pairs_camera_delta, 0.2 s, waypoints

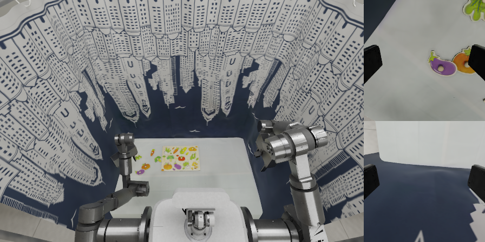R 456 241 1051, 3 67 74, -7 -74 67, 94. L -380 308 1282, -2 64 76, 73 -51 45, 94. Camera 1277, -1 -65 -76

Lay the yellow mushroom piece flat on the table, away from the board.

R: position x=-6 y=+4 z=+22 rotation rx=-2.0 ry=-4.9 rz=-8.9 | L: rotation rx=+0.0 ry=-0.1 rz=-0.1
